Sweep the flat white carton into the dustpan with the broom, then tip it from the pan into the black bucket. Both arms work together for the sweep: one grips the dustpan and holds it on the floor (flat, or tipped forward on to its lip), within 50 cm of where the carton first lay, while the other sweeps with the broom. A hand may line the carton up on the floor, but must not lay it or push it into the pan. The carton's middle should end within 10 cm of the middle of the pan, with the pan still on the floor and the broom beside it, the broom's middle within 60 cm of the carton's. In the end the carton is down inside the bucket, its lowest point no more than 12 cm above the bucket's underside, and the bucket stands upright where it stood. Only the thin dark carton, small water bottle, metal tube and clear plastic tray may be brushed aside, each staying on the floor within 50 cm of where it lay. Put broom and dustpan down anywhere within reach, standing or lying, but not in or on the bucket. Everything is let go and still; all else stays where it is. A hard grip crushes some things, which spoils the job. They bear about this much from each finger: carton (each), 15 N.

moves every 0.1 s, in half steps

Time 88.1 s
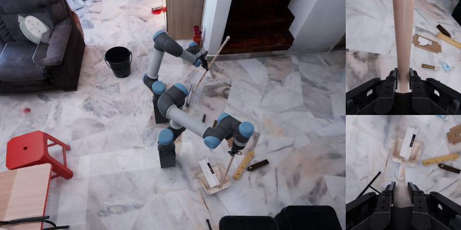C558 R597808374500600494578503562022 L587882633557569456469468410018

R501508503 L276524668496462509490
R501508503 L318520628497470507490
R501508503 L298520623494468508490
R499508502 L289520608494466508490
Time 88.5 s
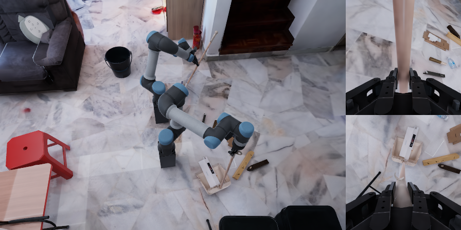C558 R597808374500600494578503562022 L563884651561570463483466407018

R499508502 L275518600492466508490
R499508502 L272518586493466506490
R501508503 L287516568492468503490
R501508503 L314514550494472504490
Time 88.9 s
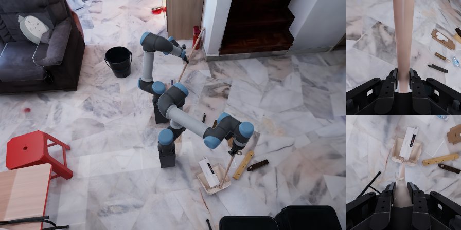C558 R597808374500600494578503562022 L537886662564571470497464407018

R499508502 L350512533495478502490
R499508502 L391508520495484502490
R499508502 L431506509497490501490
R499508502 L459506504497494501490
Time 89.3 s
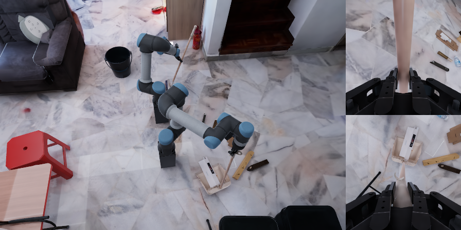C558 R597808374500600494578503562022 L523886666566571474504462408018

R499508502 L478504499
R501508503 L490504498
R499508502 L495504498
R499508502 L497504497
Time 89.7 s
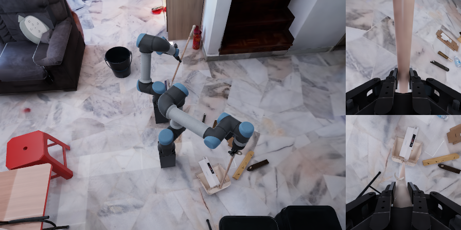C558 R597808374500600494578503562022 L521887666566571474505462408018

R499508502 L497504497
R499508502
R501508503
R499508502
R499508502
R499508502
R499508502
R501508503
R501508503 L506506507498500504490
R499508502 L522526520493500510490
R499508502 L546556540486500522490
R499508502 L578596560478502534490
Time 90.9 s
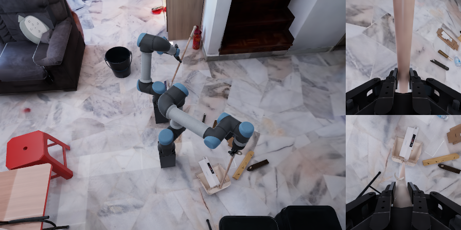C558 R597808374500600494578503562022 L523890667563573472507459409018

R499508502 L611638577469502550490
R499508502 L640682583466504564490
R499508502 L617652567472502553490
R499508502 L634682558475504563490
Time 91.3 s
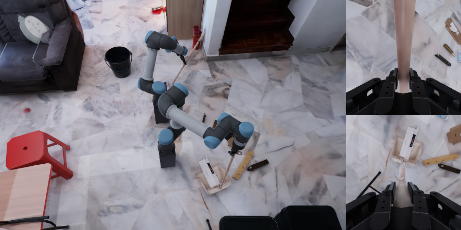C558 R597808374500600494578503562022 L536908677545581462516451415018

R499508502 L648710547478504571490
R499508502 L619674532483504558490
R499508502 L634706524488504567490
R499508502 L641730507492506573490
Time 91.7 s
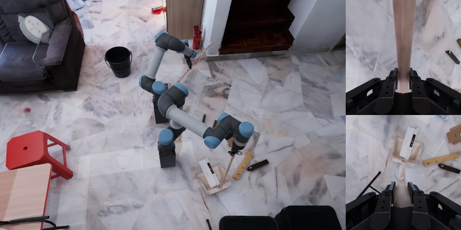C558 R597808374500600494578503562022 L552930682522586455528450418018

R499508502 L613688501496506559490
R499508502 L617710488500506565490
R499508502 L612718473503508567490
R499508502 L611728461509510569490
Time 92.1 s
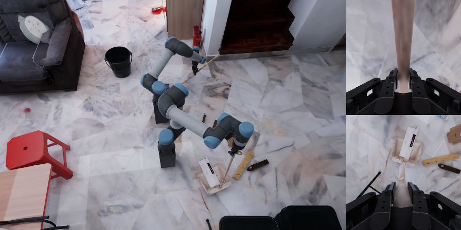C558 R597808374500600494578503562022 L566955681497588453539458418018

R499508502 L585680465507508553490
R499508502 L571666461510508548490
R499508502 L555640463511508540490
R499508502 L542612468510506533490
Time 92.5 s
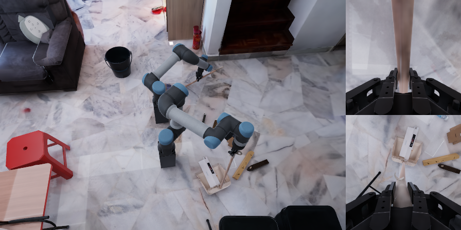C558 R597808374500600494578503562022 L575976677476587457544470415018

R499508502 L529580478507504523490
R499508502 L518550484505502513490
R501508503 L510528491503502508490
R499508502 L507514494
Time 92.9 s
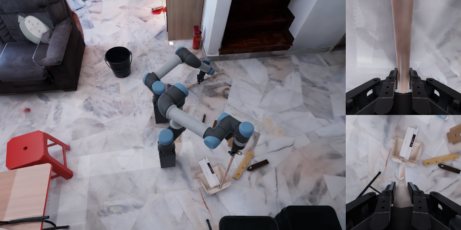C558 R597808374500600494578503562022 L578983674469586460544476414018

R499508502 L503508497
R499508502 L503506499
R499508502 L503504499
R499508502
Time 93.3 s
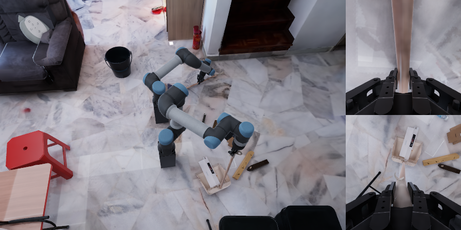C558 R597808374500600494578503562022 L578984674468586460544476414018

R501508503
R499508502
R499508502
R499508502
R499508502
R499508502
R505504493 L500498500498500499527
R509498484505500504490 L500498500498500499527
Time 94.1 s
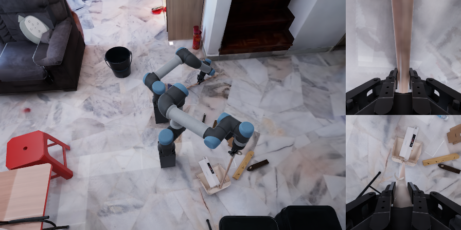C558 R598808374500600494578503562022 L578984674468586460544476413018

R514494473507500505490 L500498500498500499527
R517488466507500505490 L497498501500500500527
R519484462507500505490 L497498501500500500520
R519480460507500503490 L497498501500500500506
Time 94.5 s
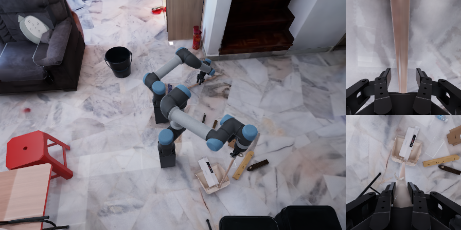C558 R599807371498600497578503562022 L578984674468586460544476414045

R520480459507500503490
R519480460505502502490
R519480460505502502490
R519478460505502502490 L500496500
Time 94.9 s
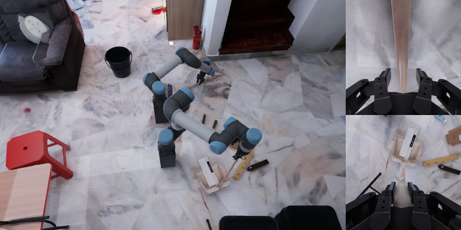C558 R601805366497600500578503562022 L578984674468586460544476414045

R520478459505500502490
R520478459505500502490
R521478457507500503490
R521478457507500503490 L502498501
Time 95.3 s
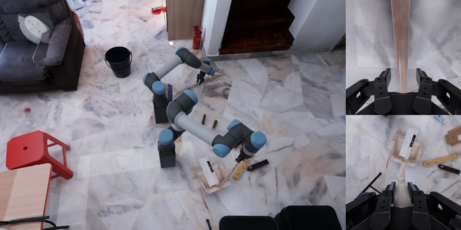C558 R604803362495600502578502562022 L578983674468586460544476414045

R520478459507500503490
R519480460505500502490
R515484470 L500490500
R511490479 L502480501
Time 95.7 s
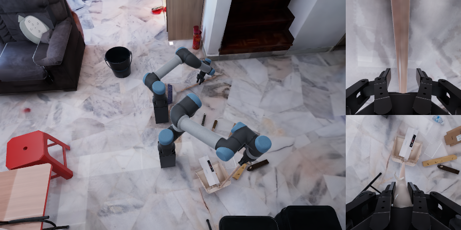C558 R606800358494600504578502562022 L578983674468586460544476414045

R506494487 L500474500
R503498493 L500472500
R502498496 L501472498
L499474497
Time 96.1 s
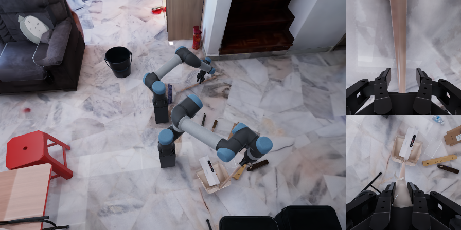C558 R607800356494600505578502562022 L578980674468586460544476414045

L499476497
L499478497
L499480497
L498482499
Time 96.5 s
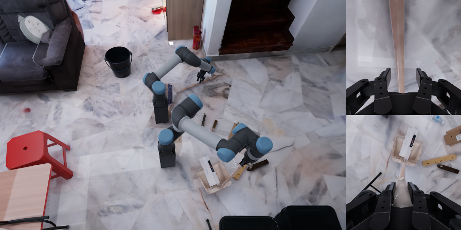C558 R607800356494600505578502562022 L578977674468586460544476414045

L498484499
L498484499
L499486497
L499488497
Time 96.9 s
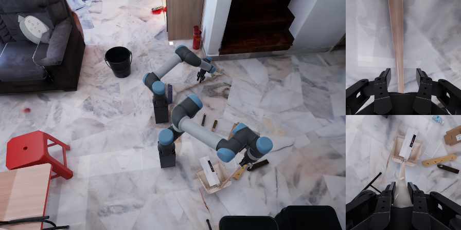C558 R607800356494600505578502562022 L578975674468586460544476414045

L499490497
L500490500
L500492500
L500492500
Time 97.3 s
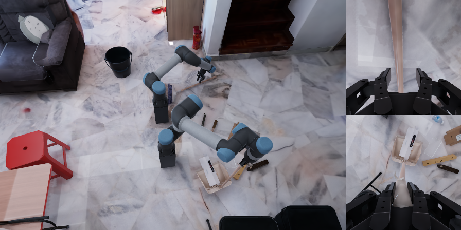C558 R607800356494600505578502562022 L578974674468586460544476414045

L498492499
L499492497
L499492497
L499492497
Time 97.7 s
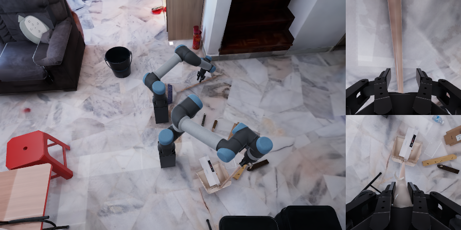C558 R607800356494600505578502562022 L578973674468586460544476414045

L498492499
L500492500
L500492500
L499494497
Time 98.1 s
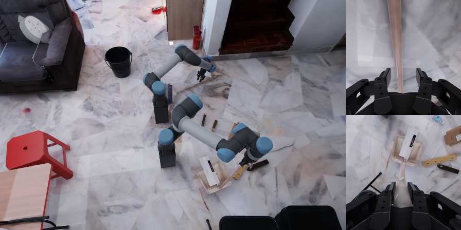C558 R607800356494600505578502562022 L578972674468586460544476414045

L499496497
L499498497
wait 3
R507498514500494500490
R526492555500476500490
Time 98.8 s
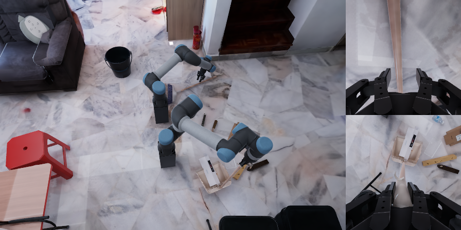C558 R607800356494600505578502563022 L578971674468586460544476414045

R554484617501450498490
R577474693501418498490
R591464771502388496490
R573468733501404498490
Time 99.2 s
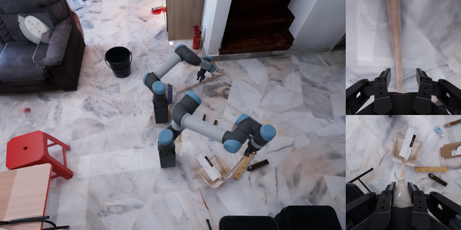C558 R615798376494600504557501582022 L578971674468586460544476414045

R564464779501388498490
R539472709501416498490
R529466759501396498490
R516474699501420498490
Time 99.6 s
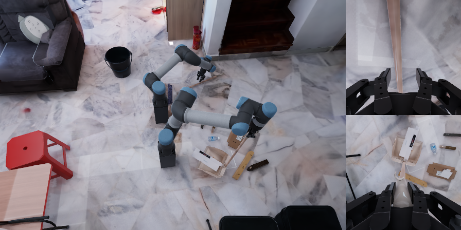C558 R622794405493600501519500598022 L578971674468586460544476414045

R503466752501398498490
R480462790501382498490
R478468739501404498490
R460466757501394498490
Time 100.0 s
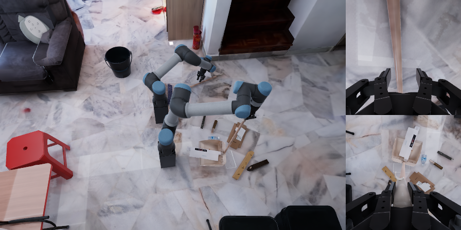C558 R621790436494600499477500597022 L578971674468586460544476414045

R444466748501398498490
R436468732501402498490
R440474688501420498490
R454480626500444500490
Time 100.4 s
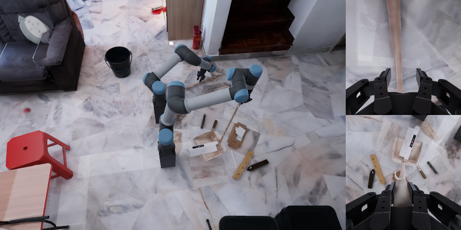C558 R615787463495600497441499581022 L578971674468586460544476414045

R470486574498466499490
R483492538498482499490
R490494518498492499490
R494496508
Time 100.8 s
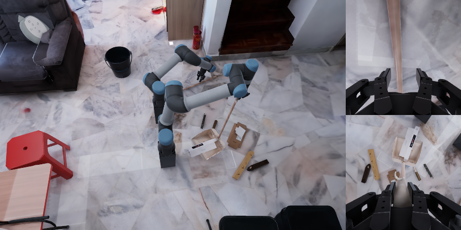C558 R612786469496600496433500574022 L578971674468586460544476414045

R496496505
hold
hold
hold
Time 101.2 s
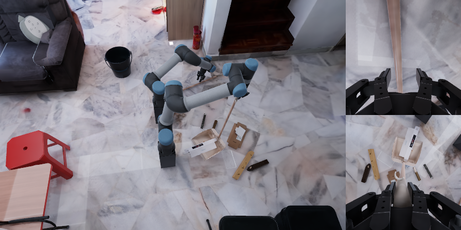C558 R612786470496600496433500574022 L578971674468586460544476414045

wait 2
L504500500
L514502493503502497500
L530504482505504493500
L550506470508508491500
L573506453513512486500
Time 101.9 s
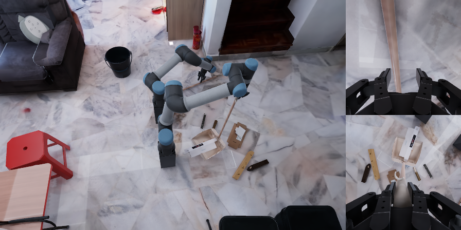C558 R612786470496600496433500574022 L581972672470587462542476412045

L593506436514516482500
L614504419519518478500
L631502400520522474500
L643498382522524470500
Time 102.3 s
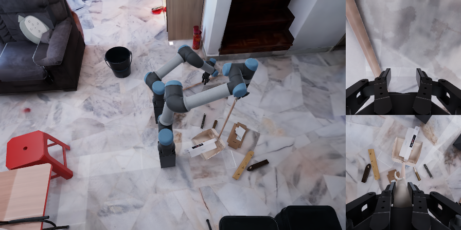C558 R612786470496600496433500574022 L594973664475592470534479408045

L655492360522528464500
L662486339522530459500
L667478318522532455500
L666468295521534452500
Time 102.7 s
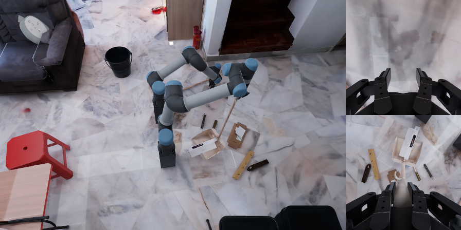C558 R612786470496600496433500574022 L614972646487597482519484403045

L626472337516528463500
L621464319513528460500
L616454300513530455500
L615440267512534448500
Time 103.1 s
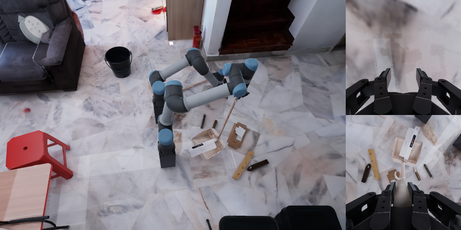C558 R612786470496600496433500574022 L630968623503599489504489401045

L588450309509528458500
L581438289507530455500
L571426269506532452500
L553440314503526462500
